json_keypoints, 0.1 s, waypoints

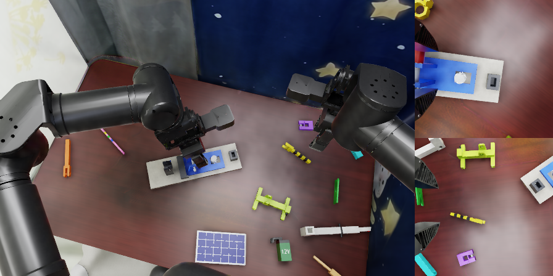R 506 -181 196, -11 3 -99, 99 -11 -11, 45. L 425 110 83, 9 -18 -98, -82 -57 3, 50. Camera 148 14 969, 35 9 -93, 26 -97 0
{"right": {"points": [519.0, -184.4, 314.8, 474.1, -177.0, 199.2, 538.1, -184.3, 192.0]}, "left": {"points": [414.3, 132.0, 200.8, 395.7, 90.2, 84.4, 453.6, 130.1, 82.1]}}

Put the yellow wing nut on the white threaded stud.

{"right": {"points": [518.9, -184.3, 314.5, 473.9, -177.0, 198.8, 538.3, -184.1, 191.7]}, "left": {"points": [476.6, 192.0, 211.5, 460.8, 157.5, 92.6, 499.6, 213.7, 90.8]}}
